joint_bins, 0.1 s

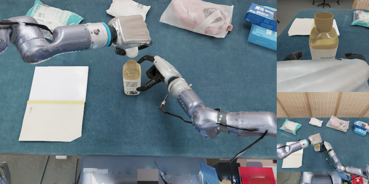R joints 51 -106 26 -85 -33 50 -13, 427 31 95, -4 90 -42, 100 4 0, 93, tips -14 74 137, -24 151 141, -30 75 97, -42 82 78, -56 78 66. L joints -79 -54 -9 -100 79 21 20, 436 54 237, 3 2 -100, 38 -93 0, 37, tips 4 91 121, 21 124 141, 26 80 93, 40 85 77, 55 82 65. Camera 22 16 845, 42 2 -91, 4 -100 0

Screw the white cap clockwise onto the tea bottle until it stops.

130 126 128 130 129 129 127 218 128 128 128 128 128 128 128 128 128 128 128 128 128 128 128 112 128 146 117 80 145 161 0 128 128 128 128 128 128 128 128 128 128 128 128 128 128 128
